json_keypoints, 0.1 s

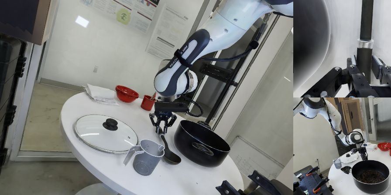R 595 -117 25, -16 -27 -95, 48 82 -31, 26. Camera 126 463 338, 73 -64 -24, -53 -76 38
{"arm": {"points": [614.1, -84.9, 139.2, 583.9, -136.0, 32.4, 606.0, -98.0, 18.0]}}

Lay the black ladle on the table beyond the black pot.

{"arm": {"points": [612.1, -85.1, 156.8, 588.1, -125.5, 45.9, 597.8, -108.9, 39.6]}}
